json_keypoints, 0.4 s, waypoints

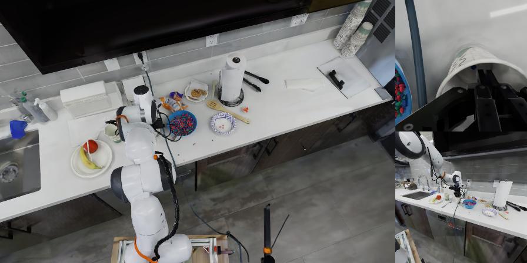R 646 101 83, -4 0 -100, -7 100 0, 5. Camera -52 -147 1360, 47 -1 -88, -1 -100 0
{"arm": {"points": [650.2, 100.6, 203.2, 646.6, 87.9, 83.3, 644.7, 113.2, 83.4]}}

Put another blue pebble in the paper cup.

{"arm": {"points": [651.6, 99.8, 205.5, 652.0, 89.3, 85.5, 650.5, 109.3, 85.4]}}
